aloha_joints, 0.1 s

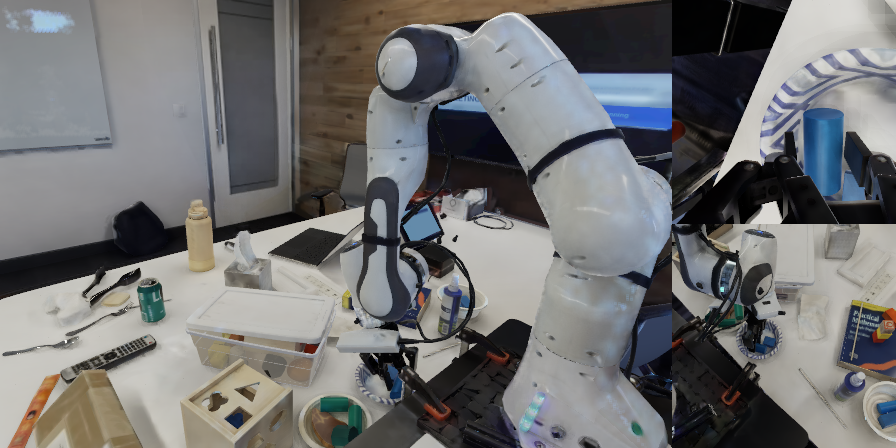R joints 6 43 -5 -144 -15 165 85, 297 -12 32, -35 -13 -93, 86 34 -38, 39. Camera -93 563 667, 69 -64 -35, -67 -74 4
[0.102, 0.752, -0.092, -2.510, -0.265, 2.886, 1.479, 0.45]

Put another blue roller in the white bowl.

[0.106, 0.763, -0.095, -2.501, -0.267, 2.902, 1.485, 0.45]
